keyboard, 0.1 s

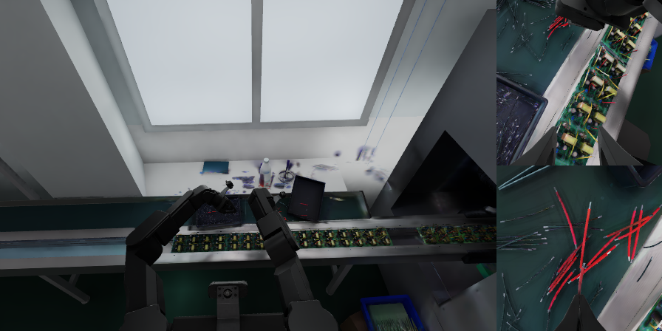R 93 1096 726, 17 97 14, 48 4 -88, 0. L -89 983 668, 68 74 0, 47 -43 -77, 32. Camera 1141, -1 72 70, 100 2 0

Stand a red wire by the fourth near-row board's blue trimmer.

R> d1
